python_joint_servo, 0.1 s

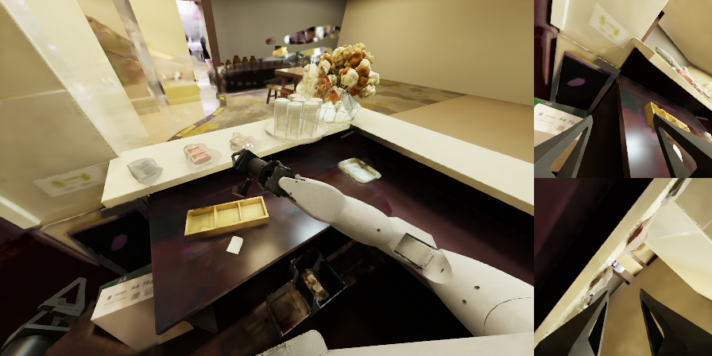R joints -39 -34 45 120 82 -4 52, 632 -2 302, 91 38 -18, -12 65 75, 47. L joints -32 15 39 -129 68 36 0, 412 477 148, 98 -4 -20, 8 -82 56, 89. Torso joints -380. Base. Head -17 42. Camera 170 42 618, 71 -22 -67, -30 -95 0
right.servo_j([-0.677, -0.588, 0.791, 2.087, 1.430, -0.064, 0.905])
right.gripper.move(0.047)
left.servo_j([-0.565, 0.270, 0.673, -2.254, 1.191, 0.620, 0.005])
left.gripper.move(0.089)
torso.move(-0.380)
base.move(0.000, 0.000, 0.000)
head.move(-0.300, 0.730)

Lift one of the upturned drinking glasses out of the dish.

right.servo_j([-0.688, -0.658, 0.779, 2.100, 1.388, 0.020, 0.883])
right.gripper.move(0.049)
base.move(0.000, 0.000, 0.001)
